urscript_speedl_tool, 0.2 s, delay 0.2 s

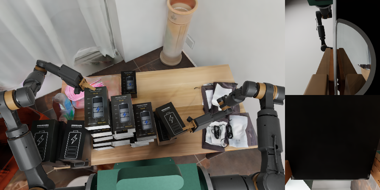R 213 999 277, -93 0 -38, 0 100 0, 57. L -229 762 403, 89 8 -45, -4 99 10, 2. Camera 1162, -1 90 44, 100 1 0

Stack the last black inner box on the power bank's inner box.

speedl(in_tool([0.000, 0.000, 0.000, 0.00, 0.00, 0.00]), a=5) # right
rq_move(66) # right
speedl(in_tool([-0.002, 0.045, -0.003, 0.00, 0.00, 0.00]), a=5) # left
rq_move(255) # left
